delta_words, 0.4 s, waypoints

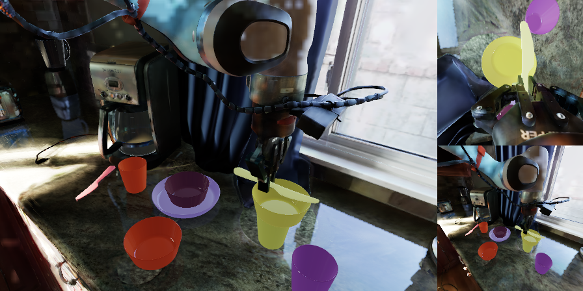R 97 309 429, 0 100 0, -61 0 -79, 16. Camera 481, 1 47 88, 100 -1 0

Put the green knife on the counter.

R left 1 up 8 near 1 tipaway 0 close 16
